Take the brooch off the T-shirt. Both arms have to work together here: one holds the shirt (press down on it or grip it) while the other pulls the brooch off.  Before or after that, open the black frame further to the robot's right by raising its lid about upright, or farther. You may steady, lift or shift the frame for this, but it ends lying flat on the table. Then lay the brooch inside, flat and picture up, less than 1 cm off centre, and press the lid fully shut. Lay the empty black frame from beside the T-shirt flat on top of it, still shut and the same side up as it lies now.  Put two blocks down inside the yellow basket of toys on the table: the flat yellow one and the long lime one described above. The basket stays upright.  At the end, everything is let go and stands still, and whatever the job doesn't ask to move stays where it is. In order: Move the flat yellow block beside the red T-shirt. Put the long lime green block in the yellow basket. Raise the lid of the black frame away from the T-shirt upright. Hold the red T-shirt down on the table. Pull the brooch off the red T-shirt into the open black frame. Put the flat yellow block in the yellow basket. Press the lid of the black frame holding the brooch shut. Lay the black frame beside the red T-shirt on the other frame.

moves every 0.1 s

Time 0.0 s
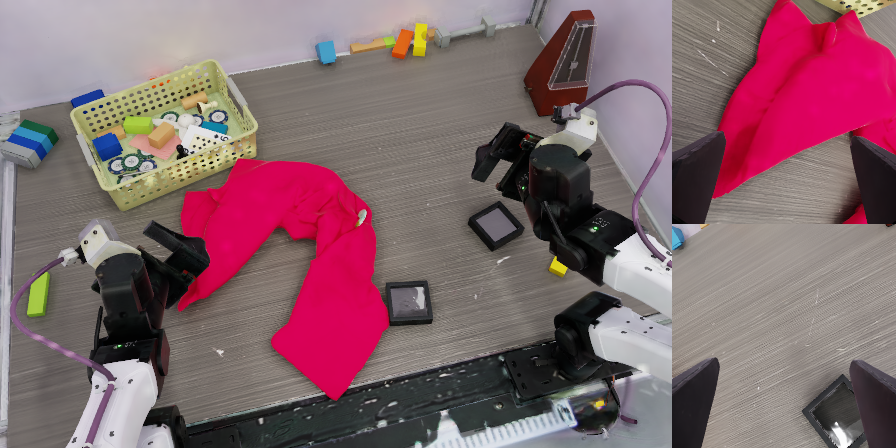C558 R573692403503528596594533487089 L445710366492545589570439537090

R507507495495502499490 L485503499496502503490
R515515490490504498490 L470505499491504507490
R520519486487506498493 L461506499489506509493
R523519484485507499489 L460500502488510511490
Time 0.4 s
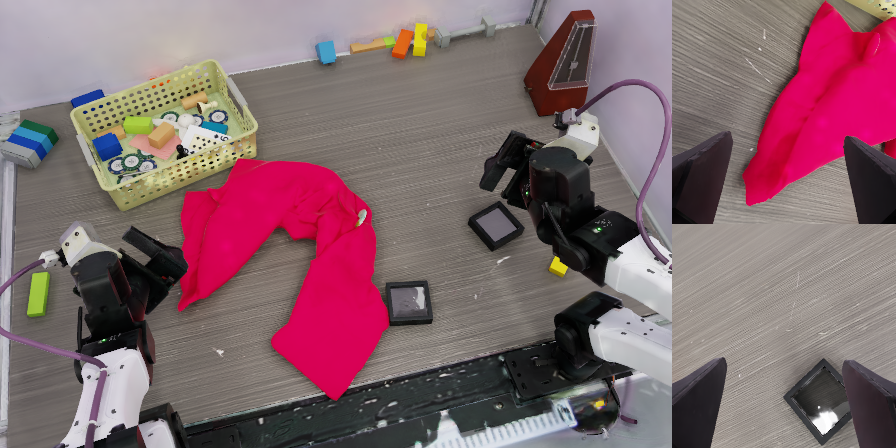C558 R577697400507537593594528482078 L435714365488554583571446545079

R523518483484508499490 L464496504490515512491
R522515484485507500493 L466494504491516512493
R521513484485507500490 L464495504491516513490
R522512484485507500490 L463497502489516513491
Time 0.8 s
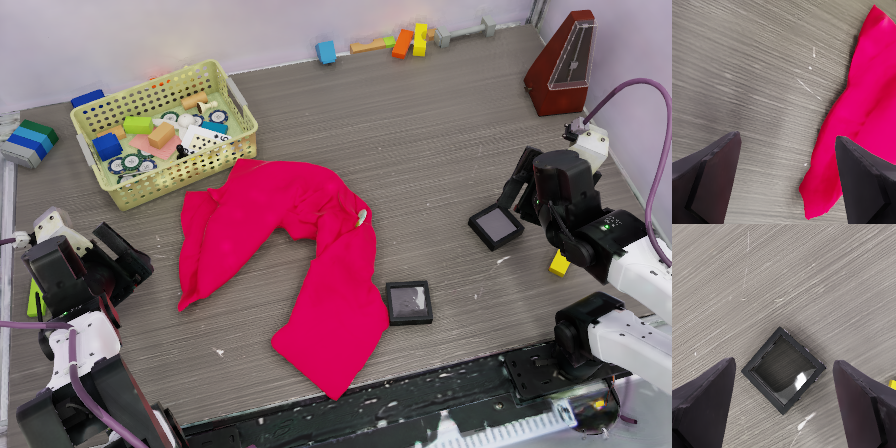C558 R583705396514550585593522472067 L424716365489562577578457546068

R520510485486507500492 L464497502489515512493
R520511485486507500500 L461498501489514512500
R520512484485507500500 L460499501489514512500
R519511485486507500500 L461500500489513511500
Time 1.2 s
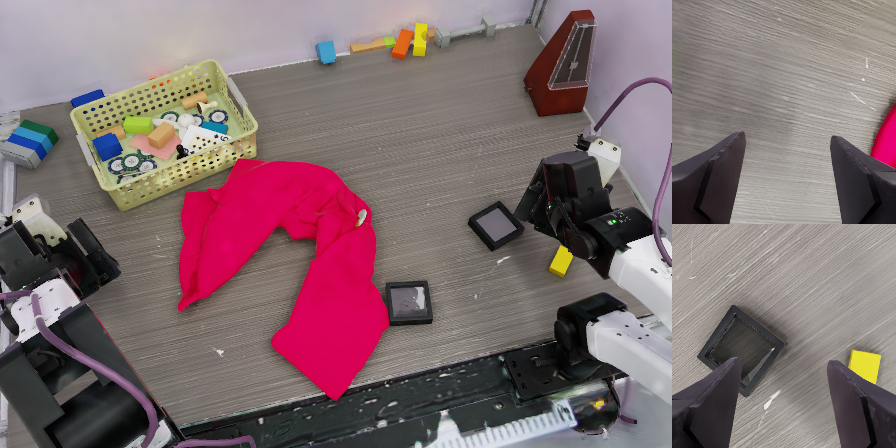C558 R590711391521562575591515462059 L412717365489571569585471543062

R520511485486507500500 L459500500488513512500
R519511486486506499500 L459499500488513512500
R518510487487505499500 L460498499489512511500
R512504492491503499500 L469498498492509509500
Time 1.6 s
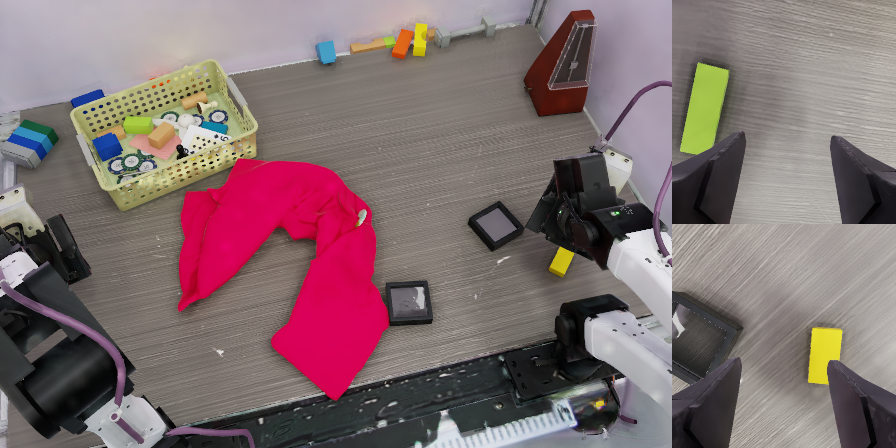C558 R597718385528574561587507451059 L398719366488579561592485537062

R510502494492502499500 L473498497492508508500
R509500496494501498500 L477498497493507507500
R510500496494501498500 L475497499493506506500
R509498497496501498500 L476496499495504506500
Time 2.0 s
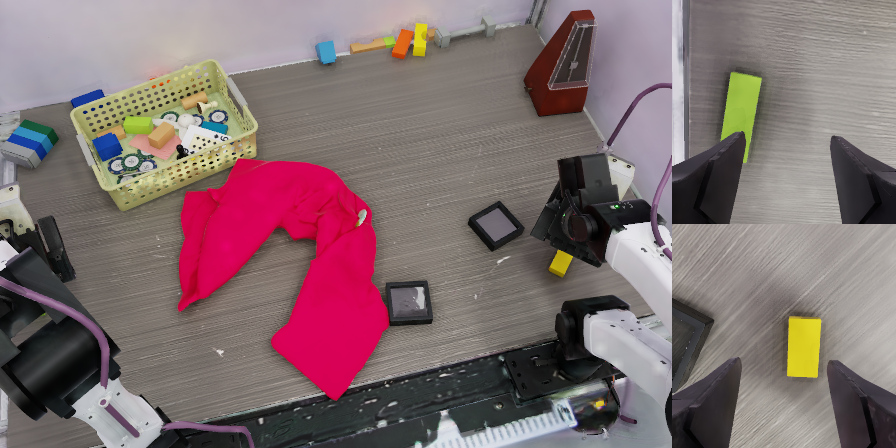C558 R600722382530579554586502449059 L393720365488582556594492532062

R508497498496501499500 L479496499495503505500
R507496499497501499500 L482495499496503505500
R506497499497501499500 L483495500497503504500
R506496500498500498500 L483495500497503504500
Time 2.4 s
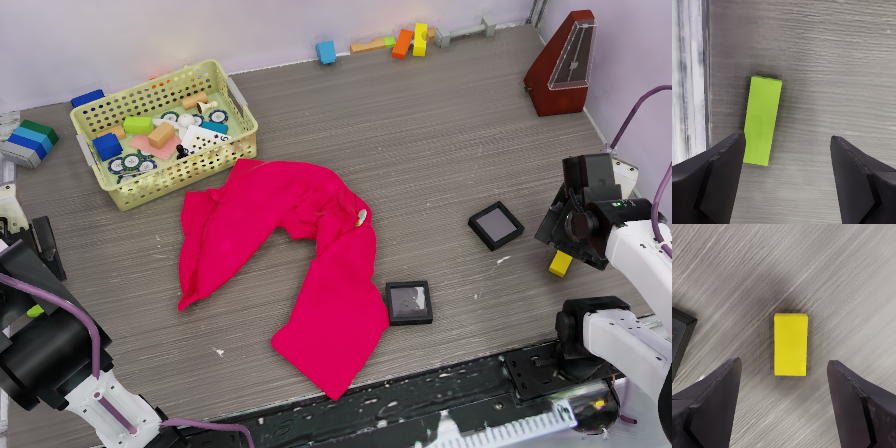C558 R602723380531581549585499447059 L389721365486584553595497530062

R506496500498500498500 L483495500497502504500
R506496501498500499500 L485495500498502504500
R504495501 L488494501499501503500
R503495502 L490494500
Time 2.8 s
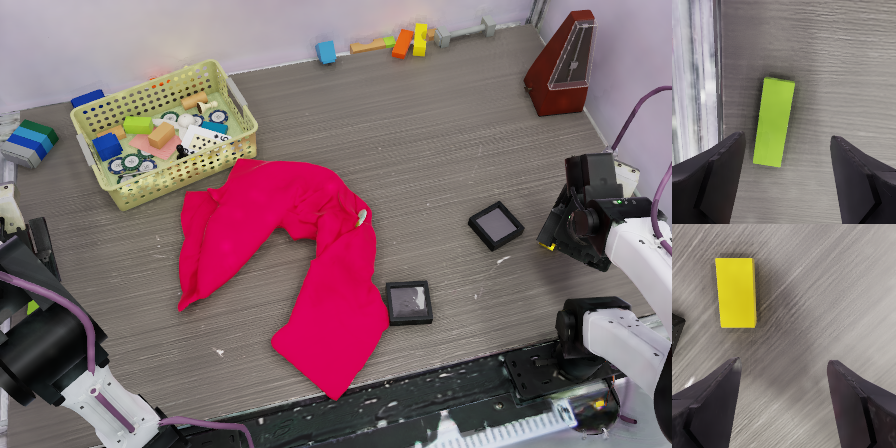C558 R603724380532582547585497447059 L387721364485585551596500529062

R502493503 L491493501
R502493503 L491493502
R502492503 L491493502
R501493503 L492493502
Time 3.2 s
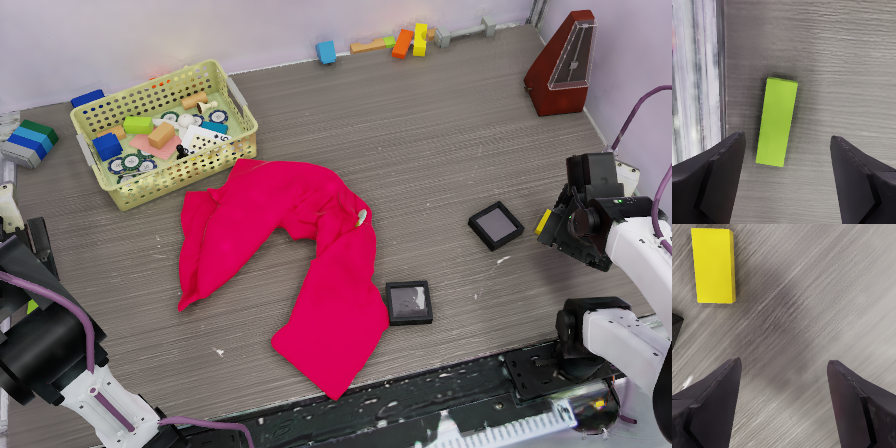C558 R603724380532583546585497447059 L386721365485585551596500529062

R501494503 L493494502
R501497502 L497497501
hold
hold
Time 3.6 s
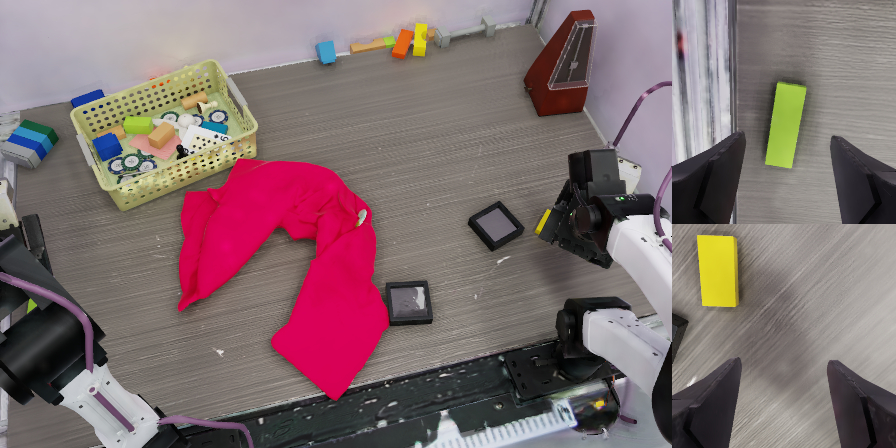C558 R603723380532582547585497447059 L385719365484584551596501529062

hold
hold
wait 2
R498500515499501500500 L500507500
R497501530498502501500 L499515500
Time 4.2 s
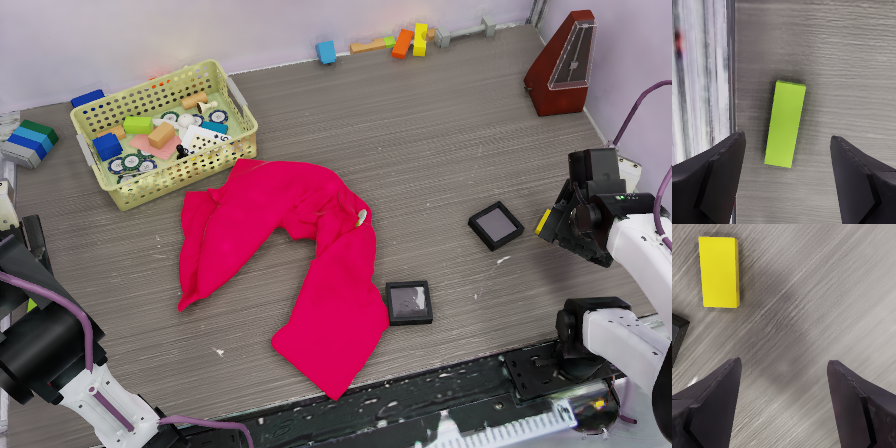C558 R603722381532583546585497448059 L385720365484585551596501529062

R496501542498503502500 L499522500
R496504549498503503500 L498527500
R495502548502504504500 L500529499
R495498546505504504500 L500526499
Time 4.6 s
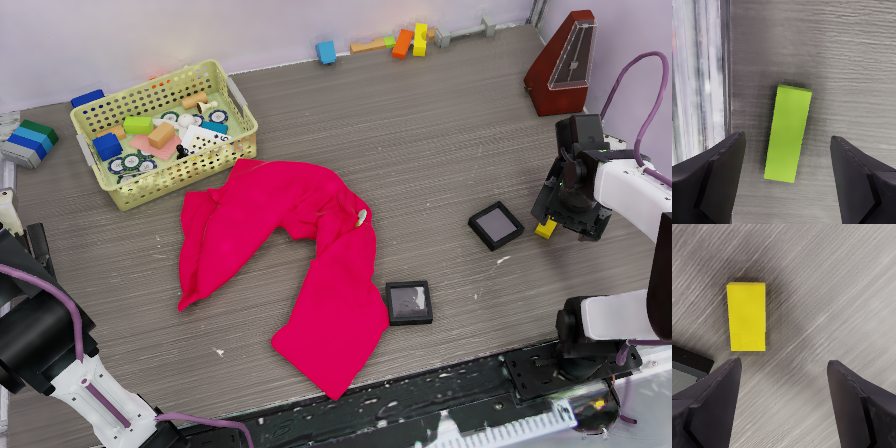C558 R603725393532587538585492447059 L384727365485586550596500529062

R495499537505504504500 L500520500
R497506523504503503500 L500512500
R498510514504503503500 L501507500
R498513509504503502500 L502505499
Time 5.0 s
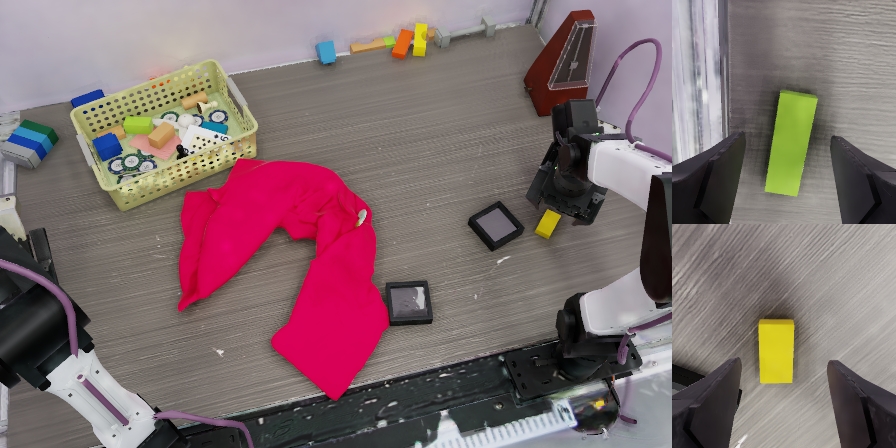C558 R602726400531587539584494447059 L384729365484585550596501529062

R498511505504503502500 L503506499
R498513501502503502500 L504506498
R498515498501502502500 L504505498
R499518496 L502502500
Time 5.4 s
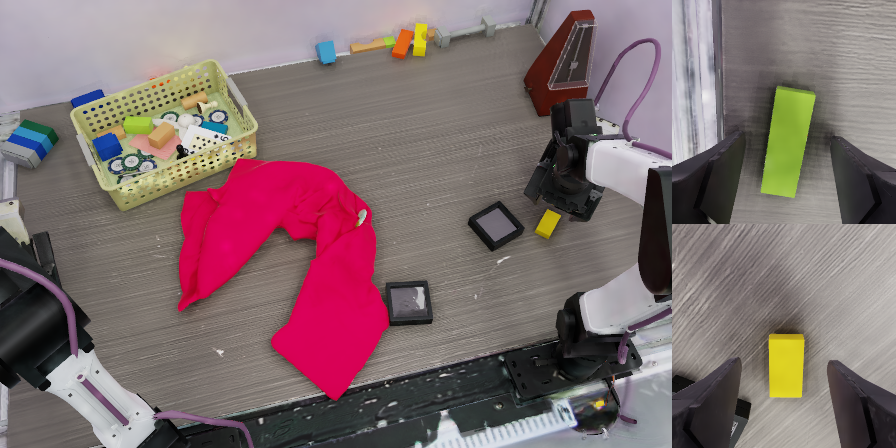C558 R602727402531586541584496446059 L384731364484585550596501529062

R499519494
R499519494 L500499502
R499516494
R499513495
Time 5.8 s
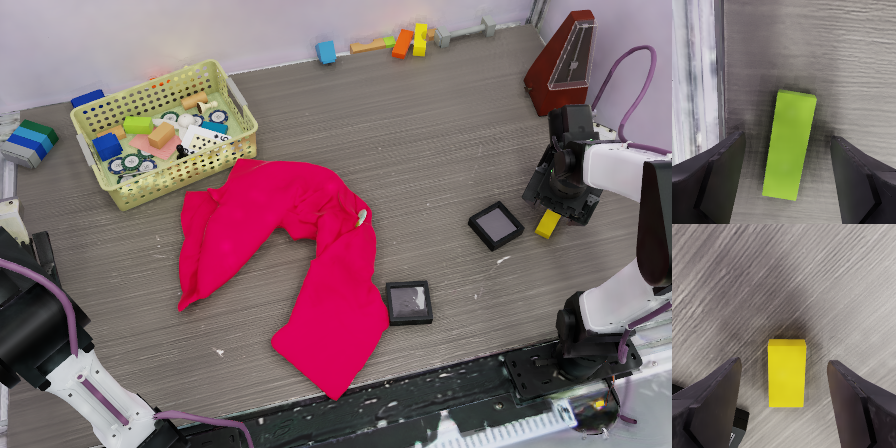C558 R602730402530586541584496446059 L384731364483584551596501529062

R499511494
R499509494
R499509493
R499510492
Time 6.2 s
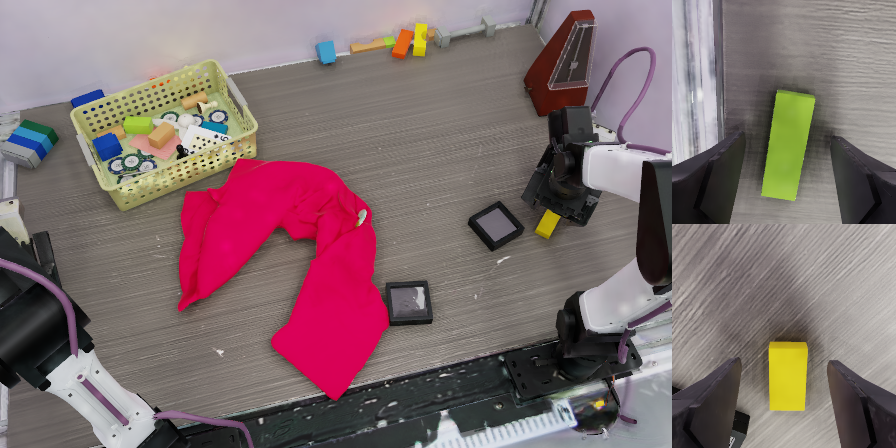C558 R602731402530586541584496446059 L384731365484584551596501529062

R499508493
R499504497
hold
hold
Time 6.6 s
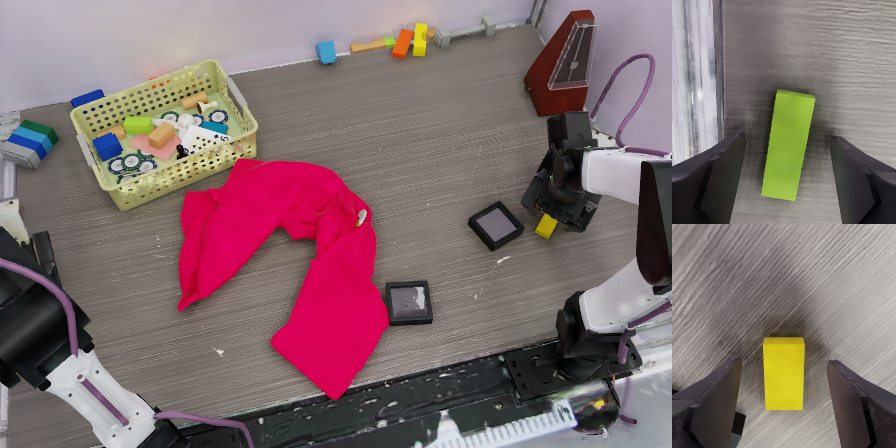C558 R602732401530587540583497445059 L384731365484584551596501529062

hold
hold
hold
R500501499500500499460 L500500499499501499460
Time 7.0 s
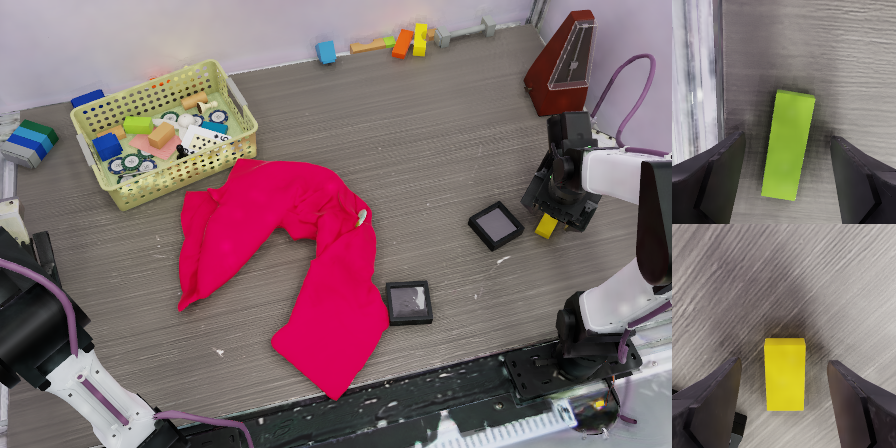C558 R602732401530586540583497444059 L384731365484584551596501529062

R500501499500500499460 L500500499499501499460
R500500499500500499464 L501500499499501499462
R500500500500500499487 L500500499499500500487
R500500500500500499488 L499499500500500500488
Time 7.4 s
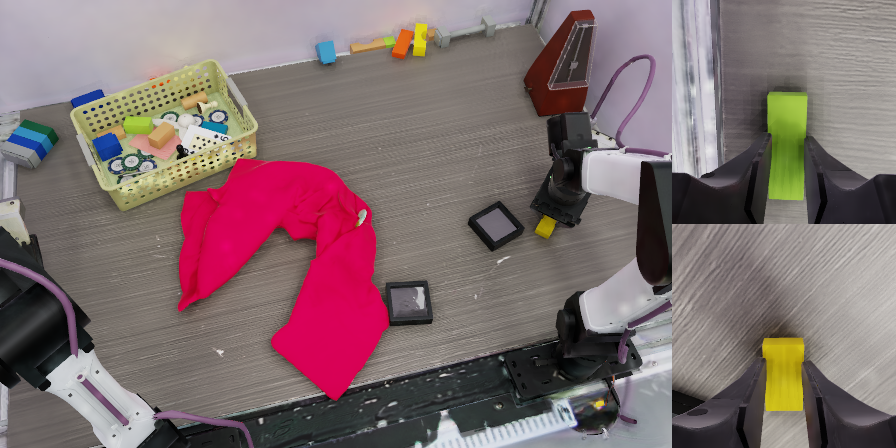C558 R602733401530586540583497444025 L385731364484584551596501528024

R501500500500500499488 L500499500500500500488
hold
R499478502 L502477502
R495455504 L504454504
R485450512 L511446514
R475449522502498500490 L515441525502498502490
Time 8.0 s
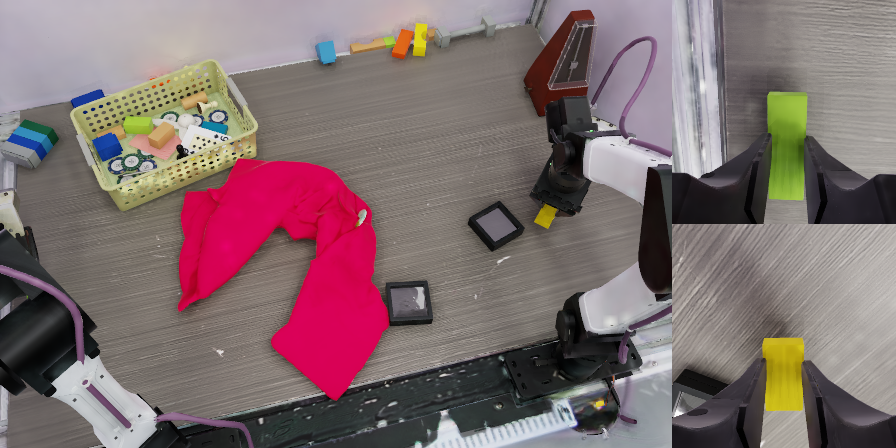C558 R600726402530587540583497445025 L385725364487586549596499528024

R469462522 L521450531502497502490
R479480510 L520470521500496500490
R479486511497500499490 L519476519499495500490
R477486514 L517474521500494501490
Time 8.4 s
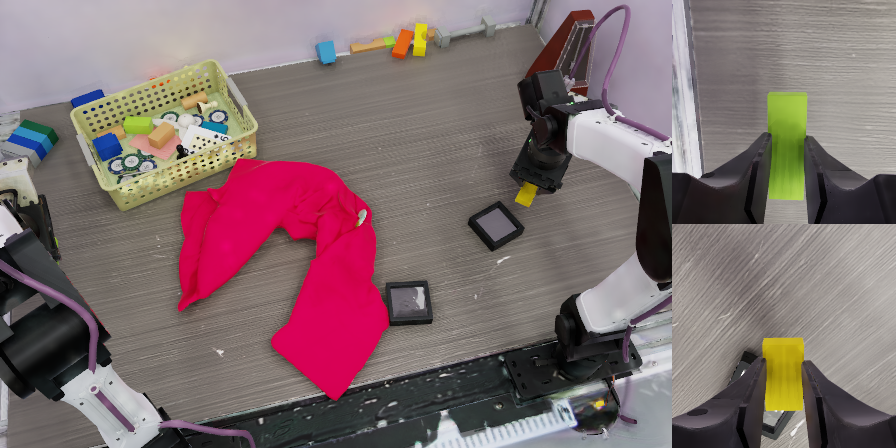C558 R590719409528587541585498448025 L393715372488586549596498527024

R470481523500499499490 L519466530501494503490
R475482521 L514468529503495504490
R474485518501500499490 L514469529503494504490
R473487516500500498490 L514472527502492503490
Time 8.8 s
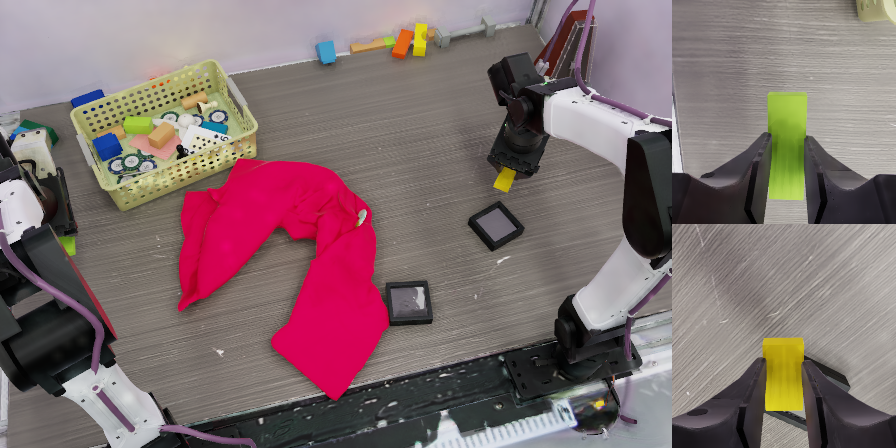C558 R581716414526587542587498451025 L399710380488586550596498526024

R465486520501499498490 L517470533502492503490
R472488516 L514475529502494503490
R472491513501500499490 L512482531501494502490
R472493511501500499490 L511488531500493501490
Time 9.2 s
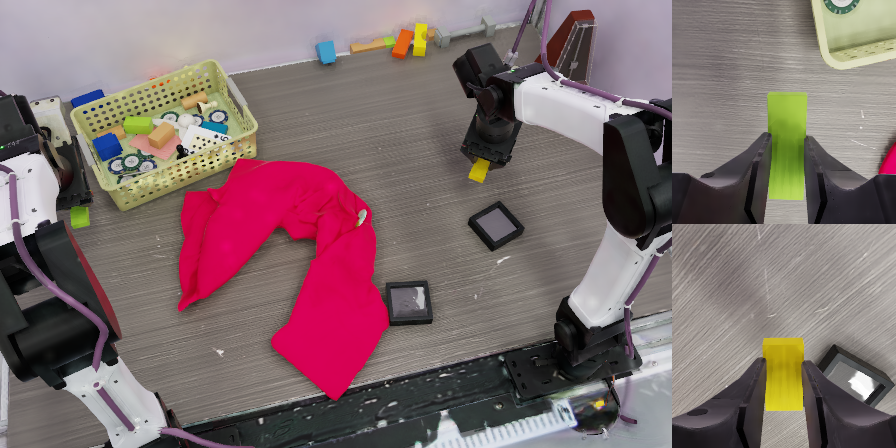C558 R570716419525587543588497453025 L405702390486585551596499529024

R464494514 L513487538500492502490
R470494511 L512487532501494502490
R469497508501499499490 L511487534501494502490
R470499507 L508489535501493502490
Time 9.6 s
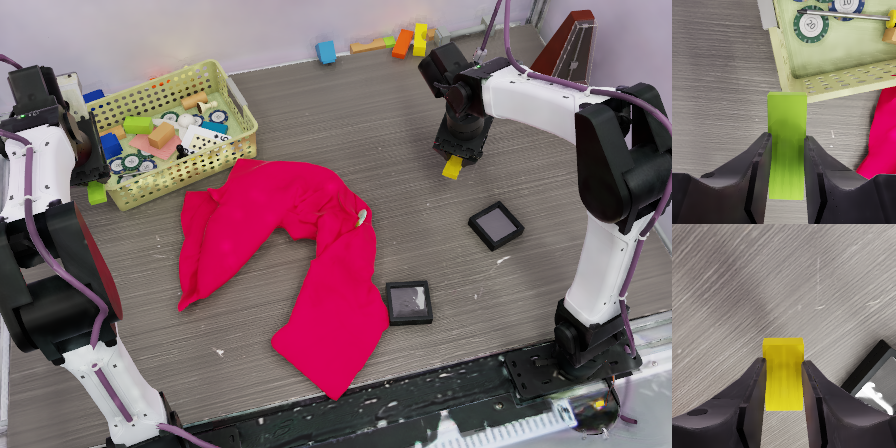C558 R559717422524587543590497456025 L410699399485585550595499531024

R464501508501499499490 L508489544501493502490
R471500507 L508492535501494502490
R470502505 L509494535501494502490
R470501505502500499490 L506495536501493502490
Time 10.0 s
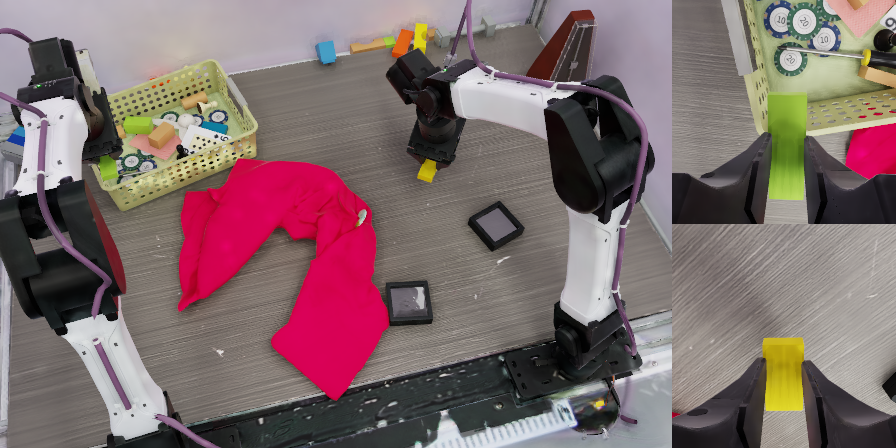C558 R548721423523587543591497458025 L413698410484586549594498533024

R463503508502499499490 L505494545502493503490
R472501506 L505495537502494503490
R479503504 L507497533501495502490
R490502503 L506496528500495502490
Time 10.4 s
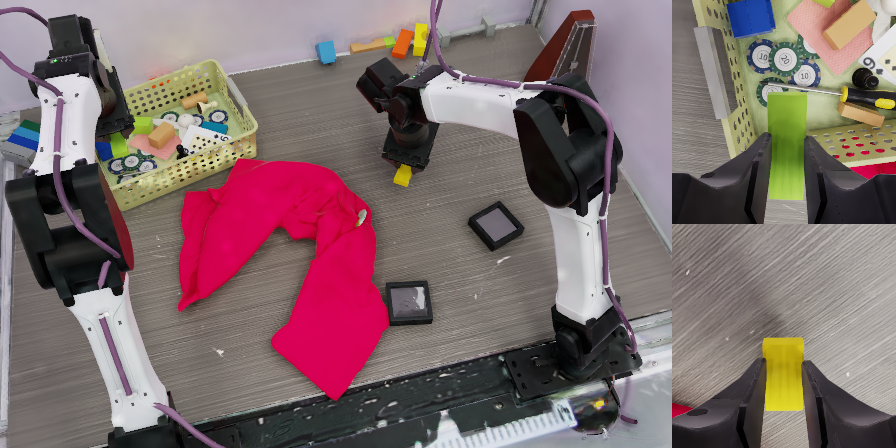C558 R538725423522587543592497460025 L415699422483585549594498535024

R493500506 L503493532502494503490
R493500507 L504495529501495503490
R493499508503501500490 L506498522500495502490
R493496507503500500490 L505498516500496502490
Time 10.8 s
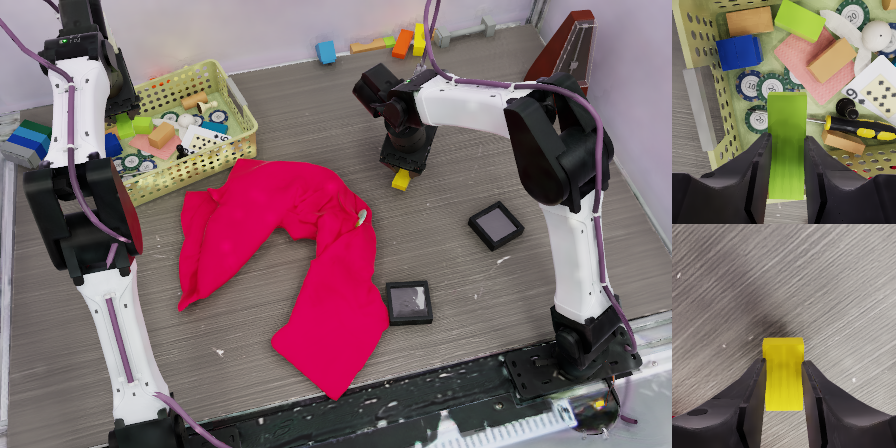C558 R538728423524588542591495459025 L416698430482585550593498536024

R493497508504500500490 L503498509500496502490
R495499508504500500490 L502497504501496503490
R496502507503500500490 L501495504501497503490
R498503506 L501495506502497503490
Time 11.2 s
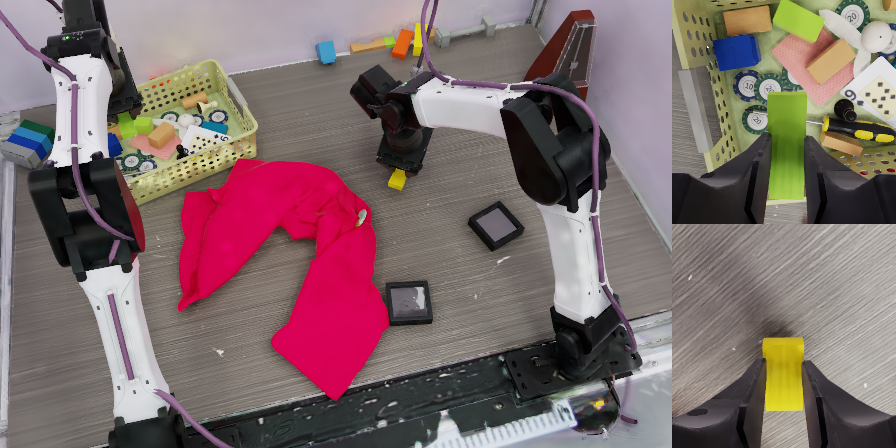C558 R536729424522587544591497459025 L416699431482586548593499537024

R500505504 L501495506502497503490
R501507503 L501495507503497503490
R502507501 L501496506503498503490
R502505501 L500497505502498502490
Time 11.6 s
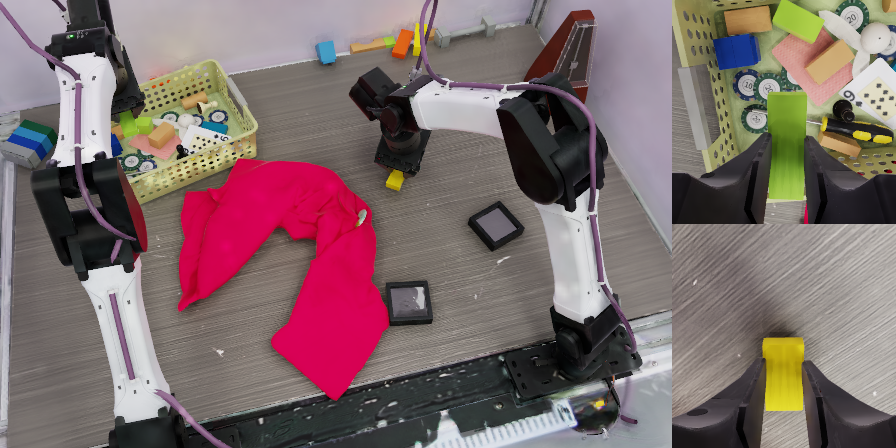C558 R536731425522587545591498459025 L417698431480585548592500539024

R503502501 L498497505
R503500501 L497497504
R503500500 L498498504
R503500500 L499499503
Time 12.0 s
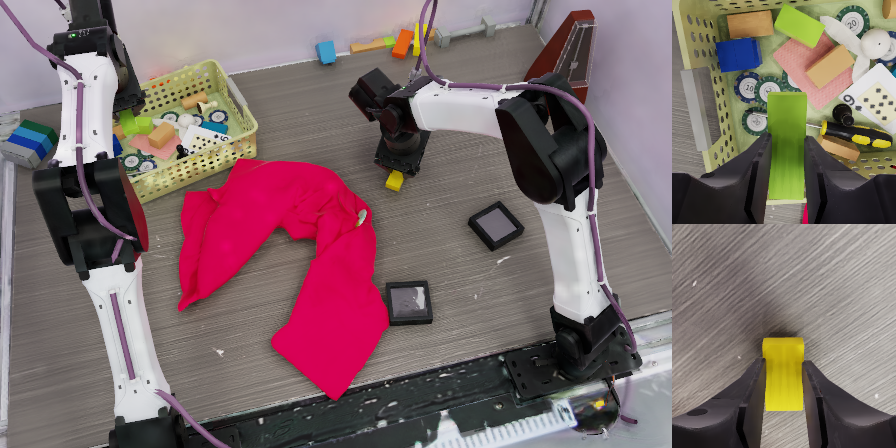C558 R536731425521587545591499459025 L417698431478585548592501540024

R503500500 L499499502
R503500500
R502500499
R502500499
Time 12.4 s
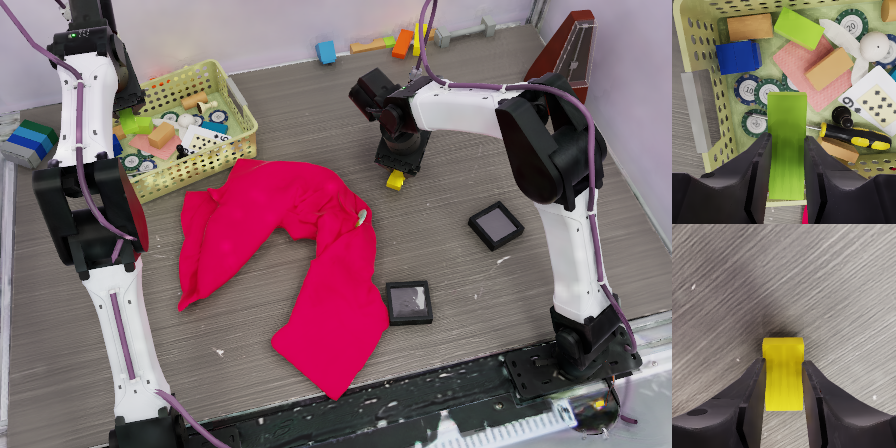C558 R536731426522586545591498459025 L417697432478584549592501540024

hold
hold
hold
hold
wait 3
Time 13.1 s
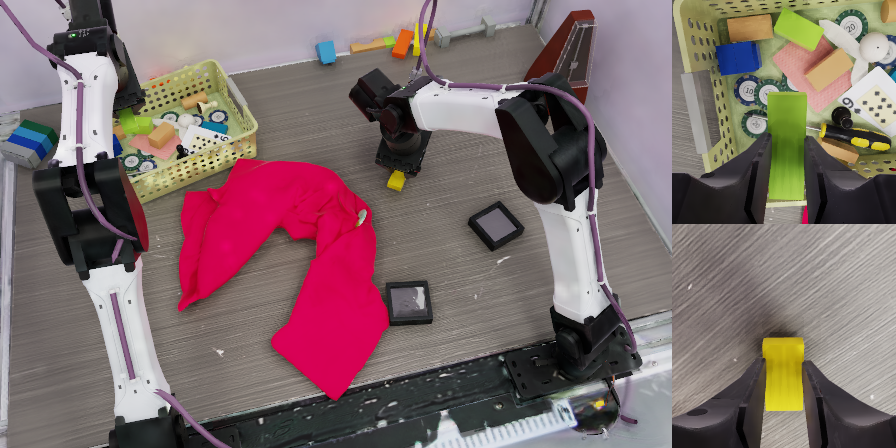C558 R537731425523586545591497459025 L417697432478584549592501540024

hold
hold
hold
R499500500500500500523 L500515500
R499500500500500500523 L500530501
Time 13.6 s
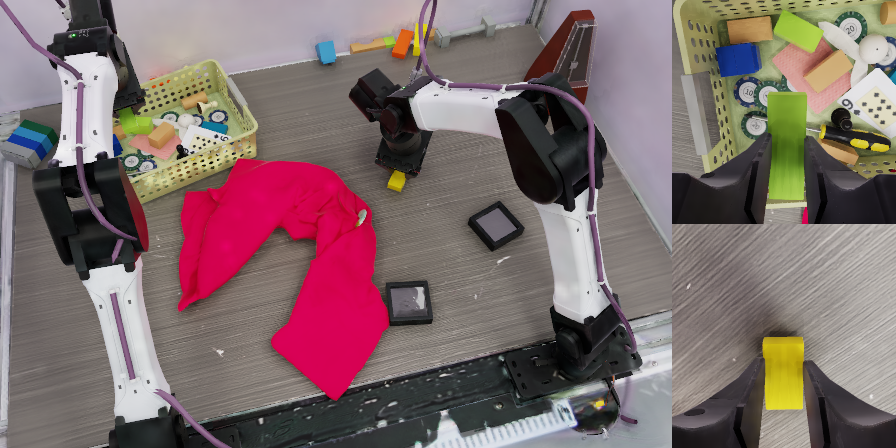C558 R537731425523586545591497459036 L417699433478584550592500540024

R499500500500500500520 L500545500
L501535498
L500527502503500501490
L499523506506500501490
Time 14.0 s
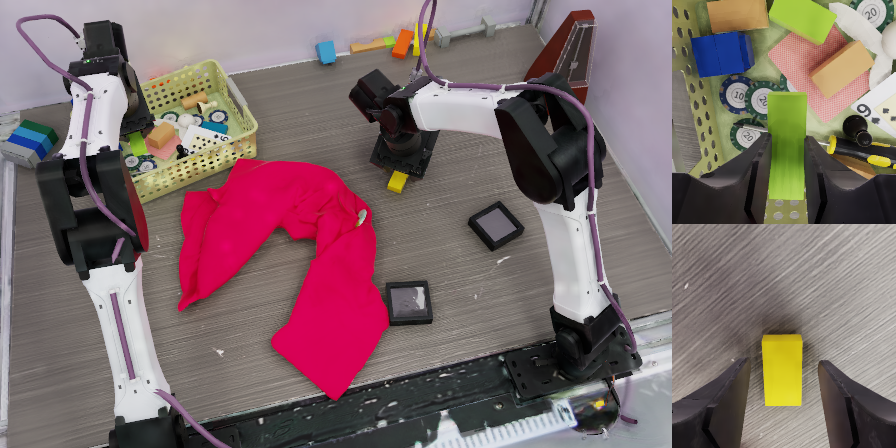C558 R537732425523586545591497459047 L417713432479586546592501540024

L499528504505500501490
R499499501 L499528501503500500490
L499522504504500501490
R502484499 L499514503504500501490
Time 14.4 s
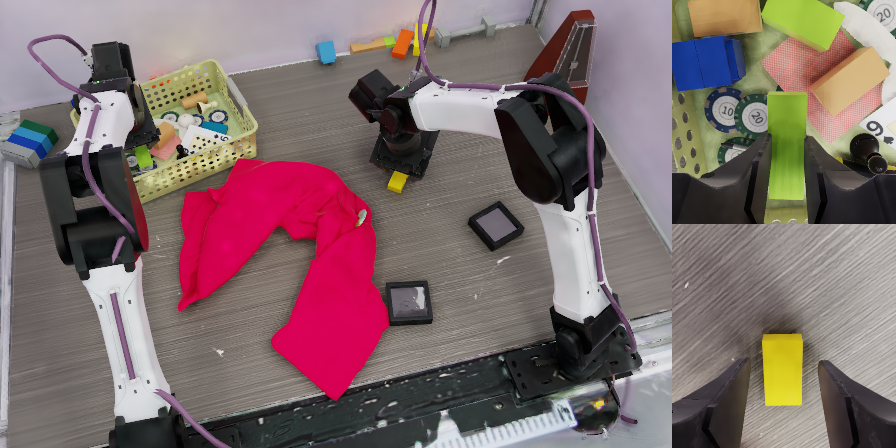C558 R537732425523586544591496459047 L417721433478584549592501540024

R505469497 L501512500
R506459497501499501500 L501508497
R510457496507493502509 L501506496
R514458494512486504509 L501506495
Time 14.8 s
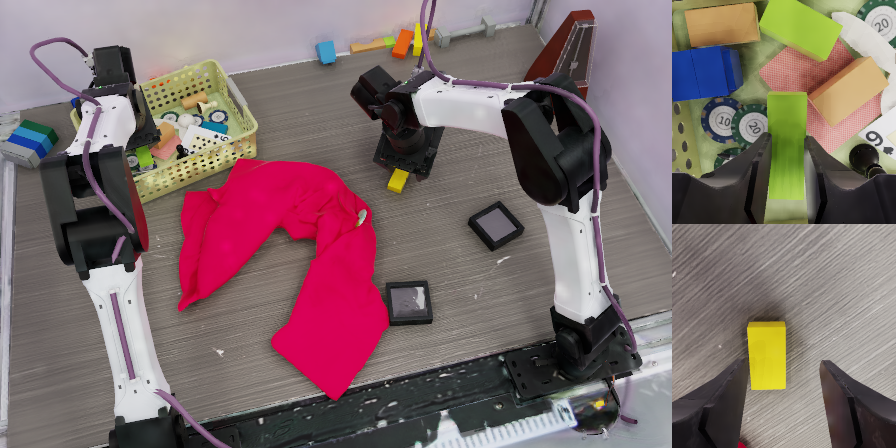C558 R539729423525587542591493460049 L417722434478583551592500540024

R522467488516480504516 L501507493498500499517
R525477488517477504510 L501506493498500499517
R523483492519476505516 L501502496498501500515
R521484497520475506510 L501499498
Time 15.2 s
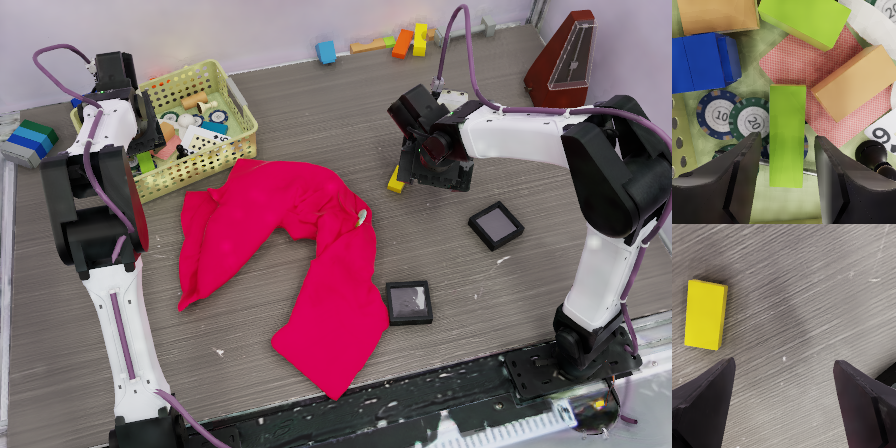C558 R550724413515582556598495480071 L417725432478584549592501540040

R515484500519477507516 L501481500
R509482502518478508510 L500466499
R503481504517479508506 L500452499
R499484505513483507500 L500451500
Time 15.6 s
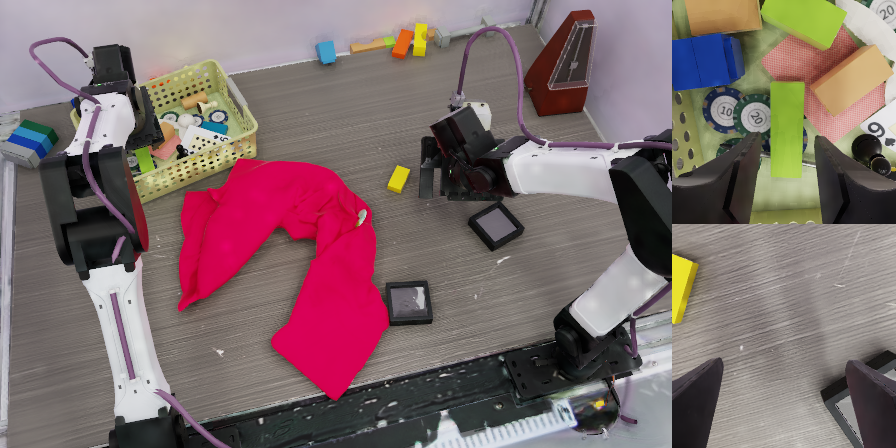C558 R557723409503575566600498497084 L417720433478585549592501540040

R501485503512484507500 L502446498
R503486501512483507500 L505445493
R508488496513482506500 L507438491
R504487498512485506500 L505445493
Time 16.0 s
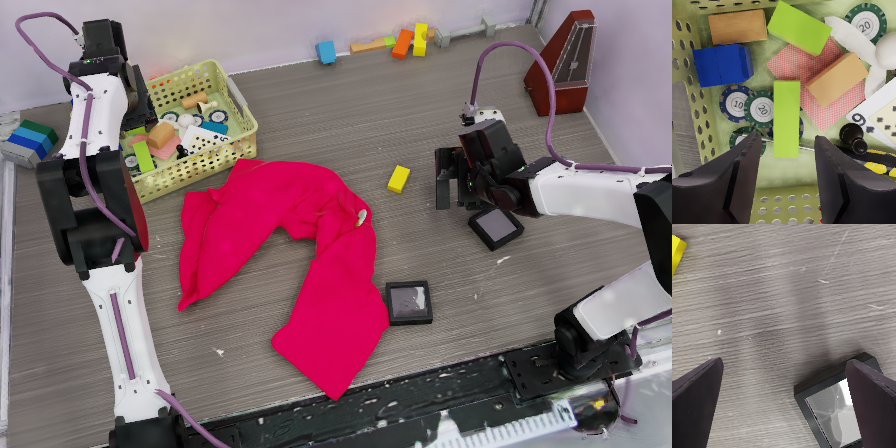C558 R562723406494571570600499509084 L417709434478584549592501540040

R501484499513483506500 L519457487503504499494
R502485499513482506500 L534469481504509498494
R508488494513481506500 L546475477505512498500
R509487493514480506500 L552473485509515498493
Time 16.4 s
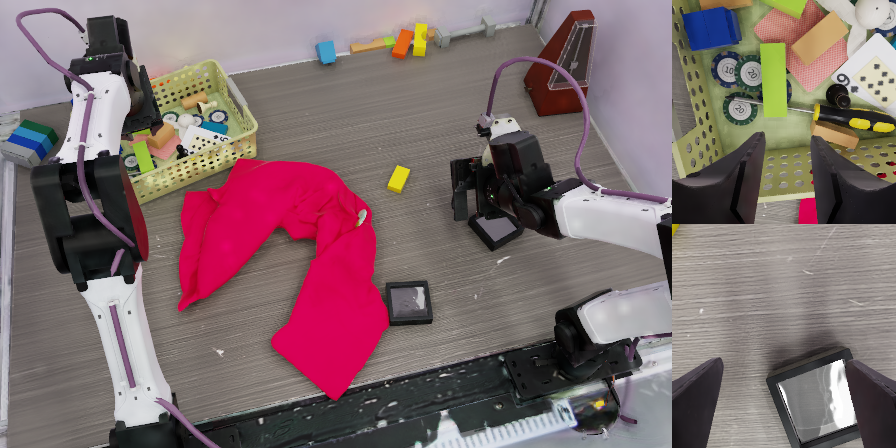C558 R567723403486566574598500519084 L425705426483585549594499535034

R507485493515479506500 L551474493513515498493
R505485493515477505500 L549478495514515498495
R499486496513480505500 L535482498512511499500
R499487495513479504500 L536482499512511499494
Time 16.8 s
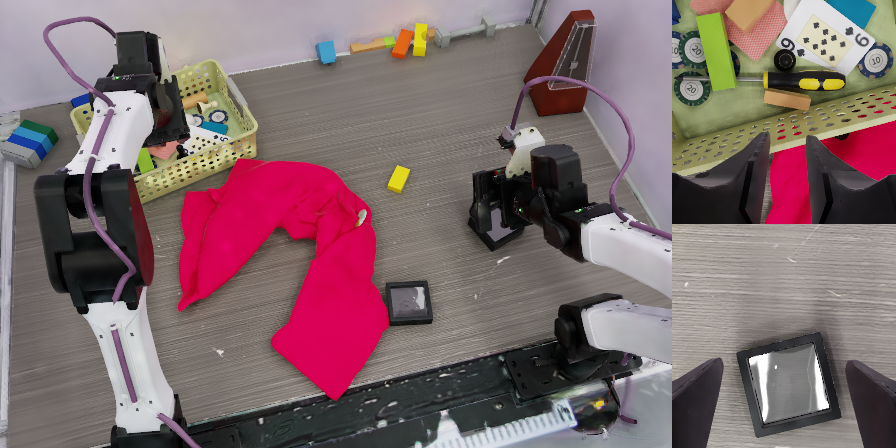C558 R573722400475560576595500531084 L438703422491582556597495522027

R499489493513479504500 L538481499512512499494
R505490489514478504500 L545483494512514498495
R500488492513480504500 L539481496511512498500
R492488495511483503500 L539480497512512498493
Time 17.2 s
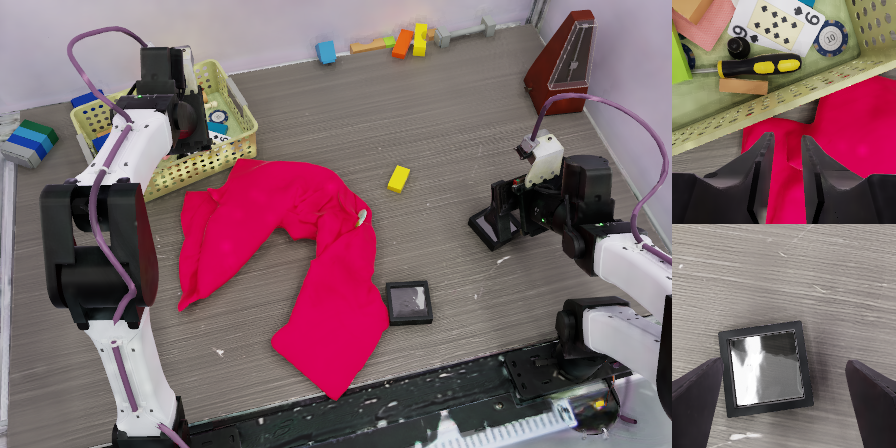C558 R578720398467553578592498540084 L449703418499579562599492511021

R486492496507485503500 L540481496512512498493
R487495496505489503500 L545484492512513498495
R489496497504491503500 L539484494510511498500
R491496497504493503500 L539483496511512497494
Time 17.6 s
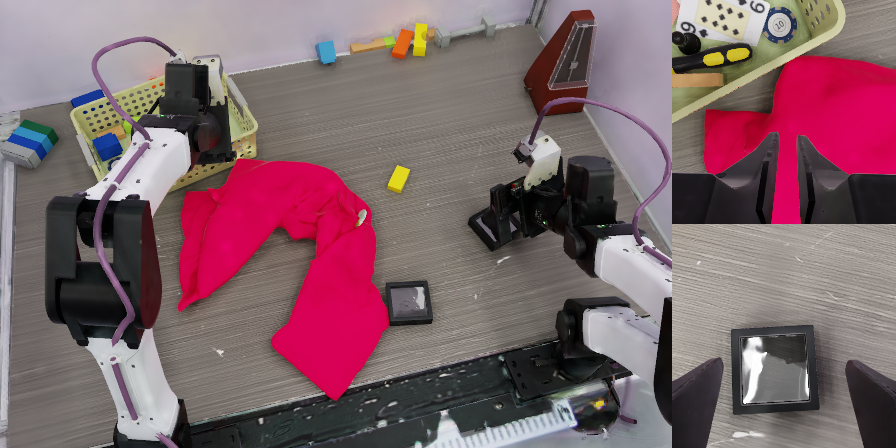C558 R576720397461552576588498547084 L461702414507575566600490500015

R493495499504495503500 L539484496512512497494
R495493501504496502500 L544487491512513497500
R497493503504498502500 L539487493510511498500
R498495503 L541485494511512497500
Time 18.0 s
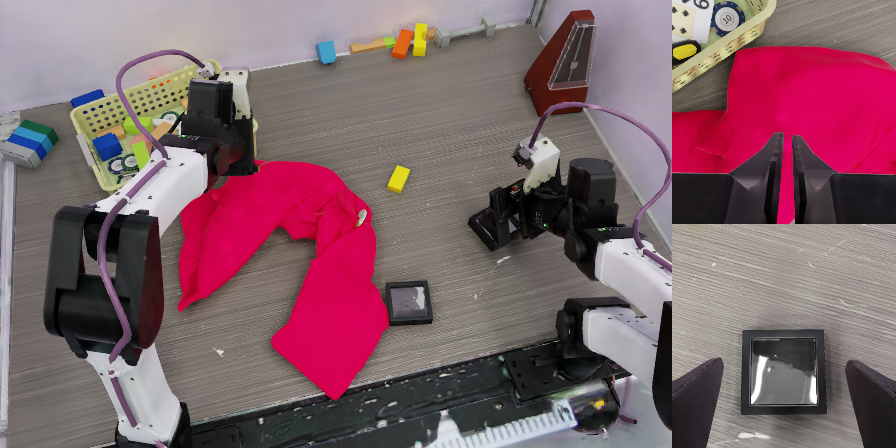C558 R574719396456549575586499551084 L472703410516571568599489489009

R499498502 L540484495512511497500
L545488491512513497500
L539487493510511497500
R501502499 L540487494511512497491
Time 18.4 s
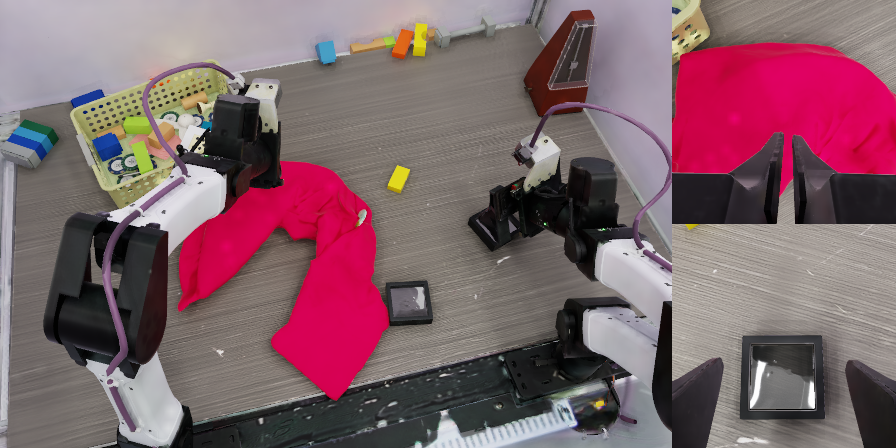C558 R574718397456547576586498551084 L483704406524567570597488478007

L539487494511511496491
L545489490512513496500
L539488492510511497500
L540488493511511496500
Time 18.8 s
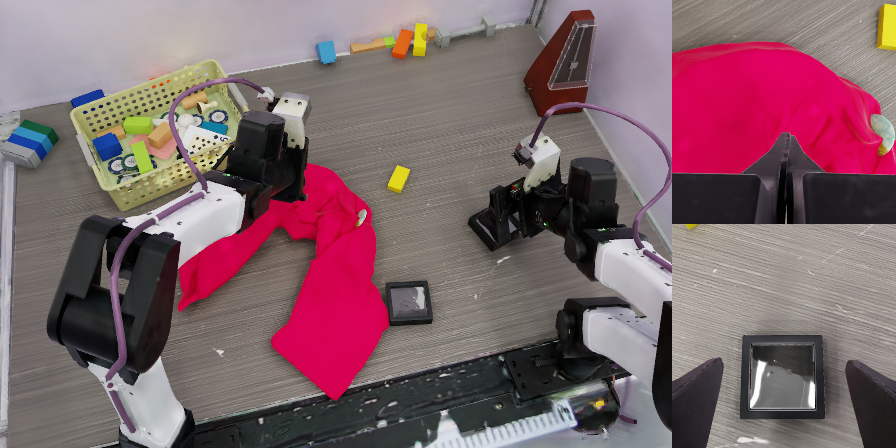C558 R574718397456548576586498551084 L494706402533563571594487468000

L540487494512511496500
L545491491512512496500
L539490492510511496500
L539491493511511496500
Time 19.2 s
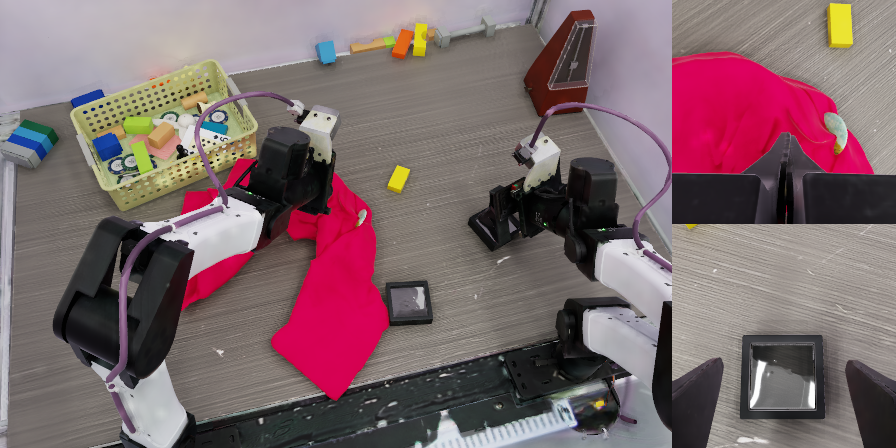C558 R574718397456548576586498551084 L506706398542557571590488457000

L539495493511511496500
L544500490511512497500
L539501491508511497500
L539505492508510498500
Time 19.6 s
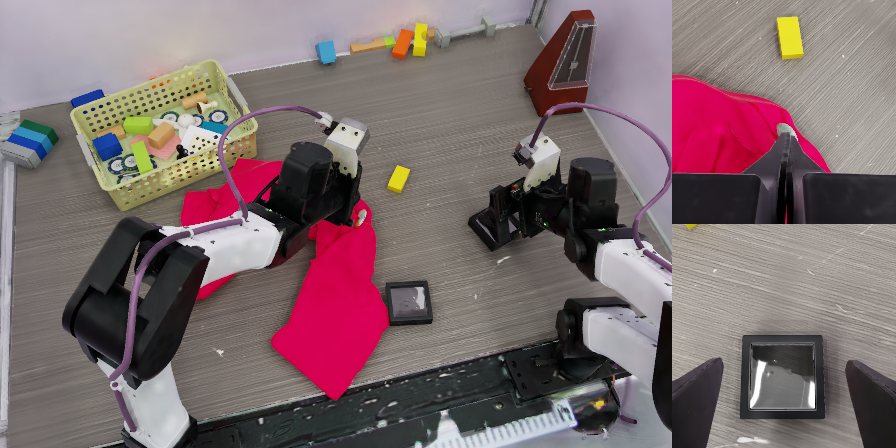C558 R574718397456548576586498551084 L517706394551550570584489447000

L538507492508510498500
L544510490508512497500
L537509490507510498500
L537508491507510498500
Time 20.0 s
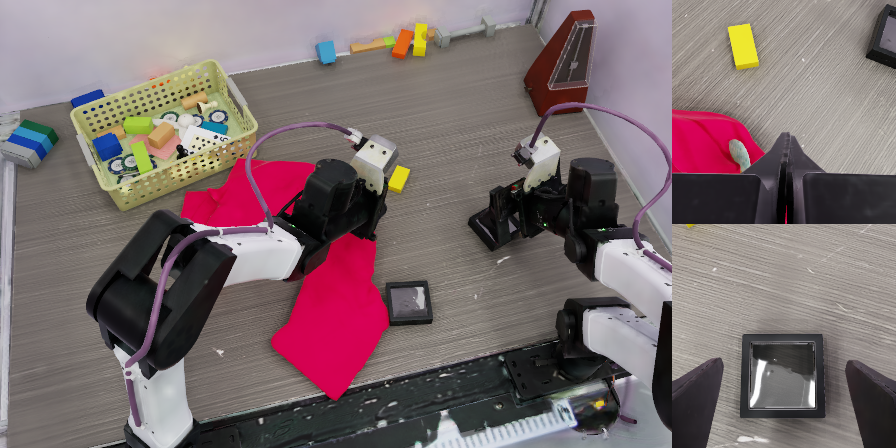C558 R574719397456548576586498551084 L527709391558546567578490439000

L538506490508510497500
L545507488509512497500
L538506490508510497500
L539504490508511497500
